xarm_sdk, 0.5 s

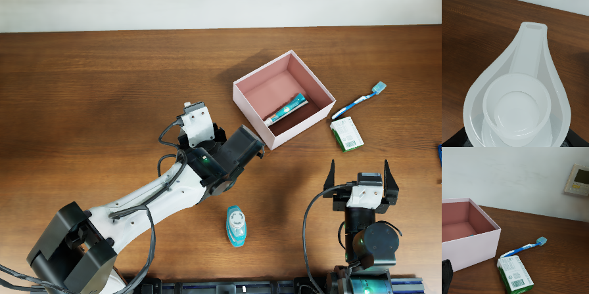R 244 -276 192, 99 -14 -5, -12 -96 24, 98. L 343 73 172, 77 35 -54, 42 -91 0, 42. Camera -1 7 920, 37 0 -93, -1 -100 -1
right.set_servo_cartesian([244.4, -276.4, 192.4, 101.3, -75.9, 71.0])
right.set_gripper_position(850)
left.set_servo_cartesian([343.0, 73.1, 172.2, 180.0, -57.6, 24.6])
left.set_gripper_position(367)

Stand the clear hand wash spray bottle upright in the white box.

right.set_servo_cartesian([244.3, -276.4, 192.5, 101.1, -75.9, 71.2])
left.set_servo_cartesian([344.0, 63.2, 177.6, 180.1, -58.0, 23.4])
left.set_gripper_position(261)
